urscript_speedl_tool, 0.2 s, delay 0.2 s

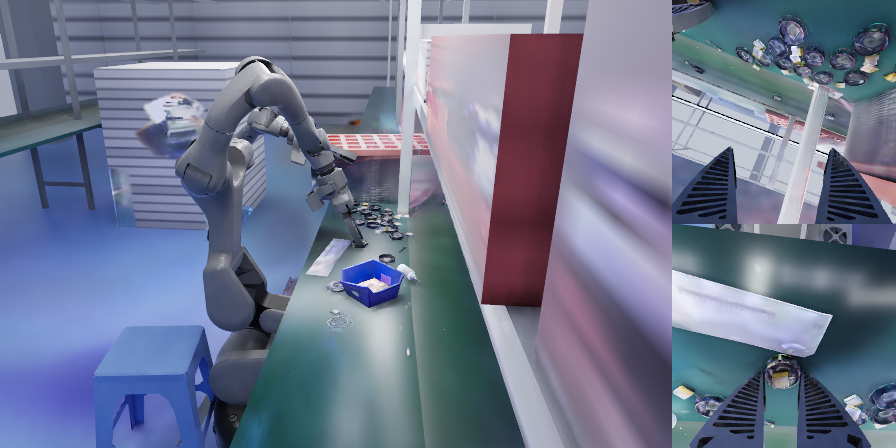R 73 602 1509, 42 91 -1, 2 0 100, 46. L 59 400 1763, 92 37 -10, -3 33 94, 119. Camera 625, 0 34 94, 100 0 0

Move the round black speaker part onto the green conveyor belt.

speedl(in_tool([-0.016, -0.001, -0.025, 0.00, 0.00, 0.00]), a=5) # right
rq_move(167) # right
speedl(in_tool([0.000, 0.000, 0.000, 0.00, 0.00, 0.00]), a=5) # left
rq_move(3) # left
